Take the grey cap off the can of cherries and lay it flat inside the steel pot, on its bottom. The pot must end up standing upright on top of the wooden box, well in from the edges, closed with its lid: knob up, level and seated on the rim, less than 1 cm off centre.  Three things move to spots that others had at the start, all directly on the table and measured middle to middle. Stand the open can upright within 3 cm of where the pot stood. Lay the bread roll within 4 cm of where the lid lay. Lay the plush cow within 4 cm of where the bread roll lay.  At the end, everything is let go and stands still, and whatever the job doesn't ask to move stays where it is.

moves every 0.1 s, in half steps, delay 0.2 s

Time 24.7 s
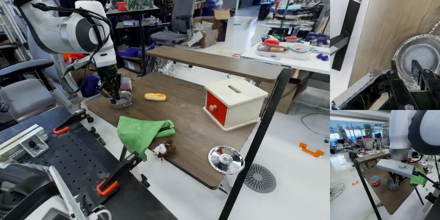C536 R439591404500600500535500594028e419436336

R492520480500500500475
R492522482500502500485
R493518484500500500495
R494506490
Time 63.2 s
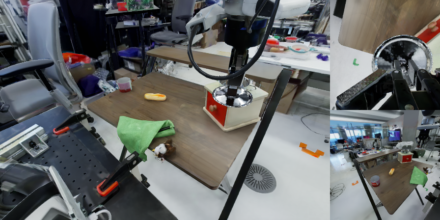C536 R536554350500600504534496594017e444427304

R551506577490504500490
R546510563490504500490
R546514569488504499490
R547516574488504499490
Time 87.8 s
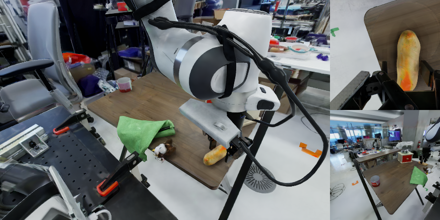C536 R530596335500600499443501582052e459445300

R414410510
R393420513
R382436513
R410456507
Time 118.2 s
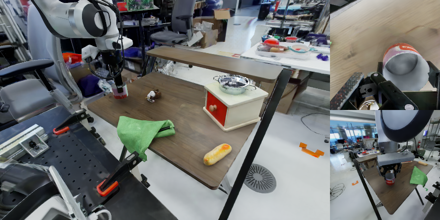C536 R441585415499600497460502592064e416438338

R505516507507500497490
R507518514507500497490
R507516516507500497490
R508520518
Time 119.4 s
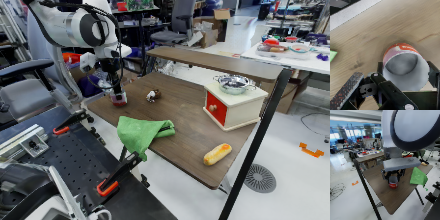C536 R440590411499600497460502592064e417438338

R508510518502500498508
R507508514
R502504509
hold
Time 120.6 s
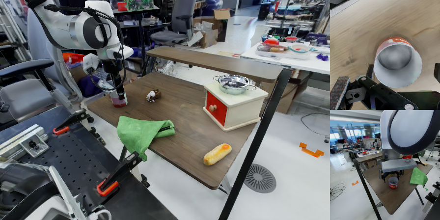C536 R442592414500600500460500592088e417441340

R495496485
R495496487
R495494487
R494494489
R496492491
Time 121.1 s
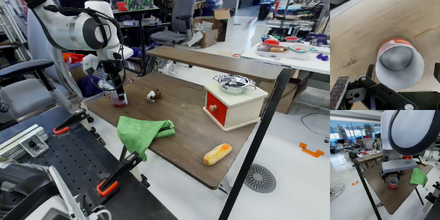C536 R442592413500600499460500592088e417441340

R497490493
R498492498
R500494500
hold
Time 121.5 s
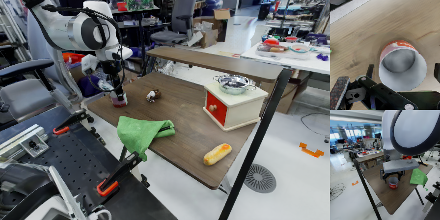C536 R441592412500600499460500592088e417440339

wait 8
R500482500
R500460500
R499420496
R496386489
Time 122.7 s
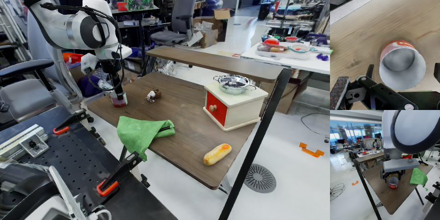C536 R441591412500600500460500592088e417439339

R488366471
R481360455
R479382448
R477408448
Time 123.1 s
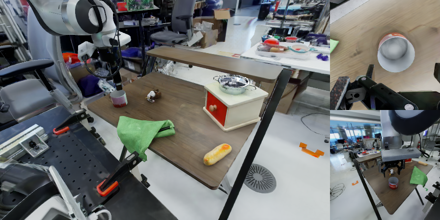C536 R442578413501600501461499592088e415431334

R480444459
R484472470
R488490481
R490496488
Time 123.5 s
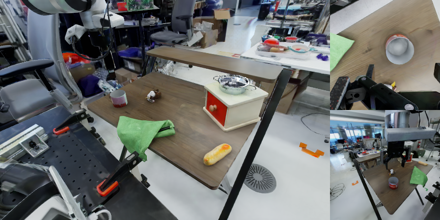C536 R440565408501600501461500592088e411422325

R492496492
R493494494
R495494497
R497492495
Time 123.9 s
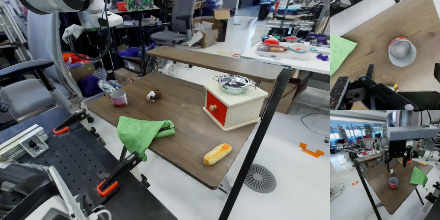C536 R439565407500600500461500592088e411421324

R501494496
R503496497
hold
hold
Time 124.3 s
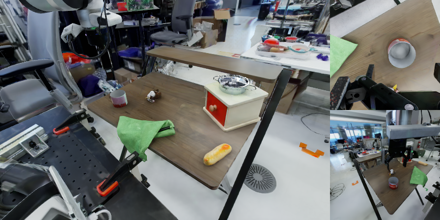C536 R439564407500600500460500592088e411420324

hold
hold
hold
hold
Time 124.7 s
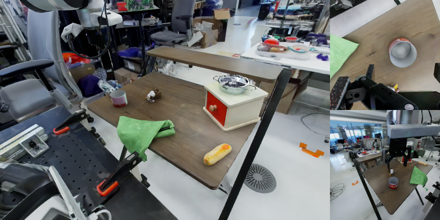C536 R439564406500600499461500592088e411420323

hold
hold
hold
hold
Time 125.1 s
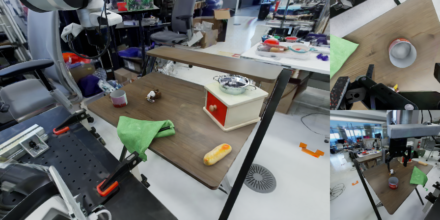C536 R439564406500600499460500592088e411420323

hold
hold
hold
hold
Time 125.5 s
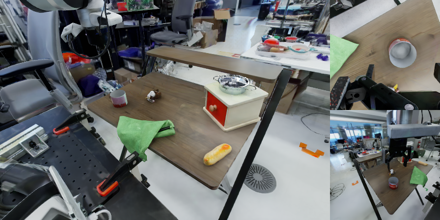C536 R439564406500600499460500592088e411420323

hold
hold
hold
hold
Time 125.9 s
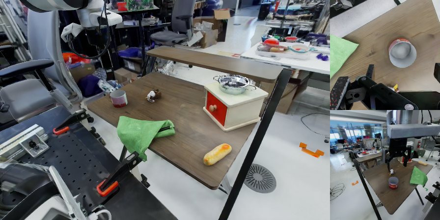C536 R439564406500600499460500592088e411420323

done
